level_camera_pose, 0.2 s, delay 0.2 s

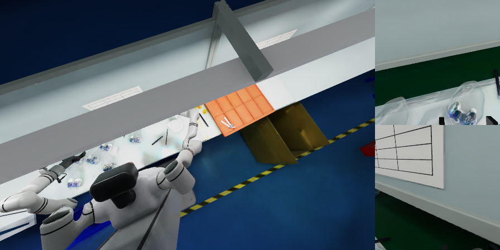R -229 869 390, -87 31 38, 40 0 92, 64. L -686 789 15, -10 82 57, 99 1 17, 64. Camera 1020, 0 97 25, 100 0 0
R443717348413531538540500592064 L328697254490582557599501517064

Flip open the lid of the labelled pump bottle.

R443715343413531538540500592064
